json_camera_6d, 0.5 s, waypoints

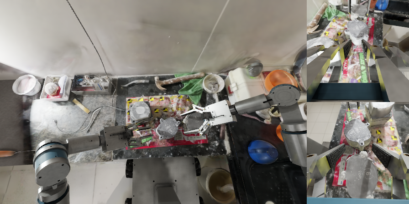R 148 104 602, -64 34 69, -13 -93 34, 74. L -21 140 582, 71 4 70, 27 91 -32, 29. Camera 683, 0 -34 -94
{"right": {"position": [0.148, 0.104, 0.602], "rotation": [-0.760, -0.132, -0.636, -0.127, -0.930, 0.344], "gripper": 0.074}, "left": {"position": [-0.021, 0.140, 0.582], "rotation": [0.647, -0.419, -0.637, 0.270, 0.907, -0.322], "gripper": 0.029}}

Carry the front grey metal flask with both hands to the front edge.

{"right": {"position": [0.132, 0.116, 0.641], "rotation": [-0.755, -0.140, -0.640, -0.119, -0.931, 0.344], "gripper": 0.075}, "left": {"position": [-0.007, 0.157, 0.622], "rotation": [0.646, -0.417, -0.639, 0.269, 0.908, -0.320], "gripper": 0.028}}
